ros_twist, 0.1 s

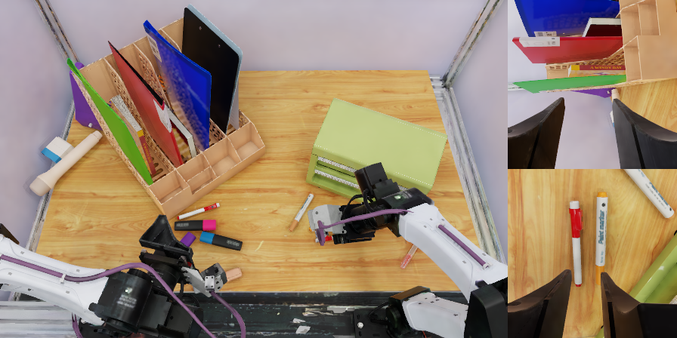R 208 -193 71, 15 46 -87, 96 16 25, 31. L 144 189 213, 95 -26 -19, -22 -7 -97, 46. Camera -167 7 972, 51 1 -86, 2 -100 -1

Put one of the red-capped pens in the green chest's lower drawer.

right_twist: {linear: {x: 0.002, y: 0.000, z: 0.007}, angular: {x: 0.01, y: -0.03, z: -0.02}}
right_gripper: {position: 0.031}
left_twist: {linear: {x: 0.000, y: 0.000, z: 0.000}, angular: {x: 0.00, y: 0.00, z: 0.00}}
left_gripper: {position: 0.046}
